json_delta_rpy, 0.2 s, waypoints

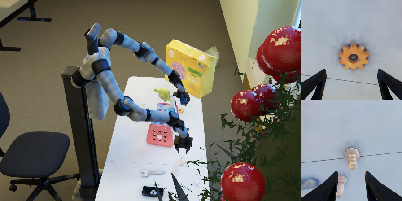R 517 -204 88, 1 1 -100, 100 -7 1, 38. L 483 309 55, 0 1 -100, -98 -22 0, 72. Camera 500 -1527 1342, -10 82 -56, 99 12 0

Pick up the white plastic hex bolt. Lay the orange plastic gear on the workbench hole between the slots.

{"right": {"position": {"x": -1.3, "y": -2.6, "z": -12.7}, "rotation": {"roll": 0.3, "pitch": 0.0, "yaw": 0.1}, "grip": 0.44}, "left": {"position": {"x": -2.2, "y": -0.7, "z": -11.1}, "rotation": {"roll": -0.1, "pitch": 0.2, "yaw": 0.2}, "grip": 0.79}}
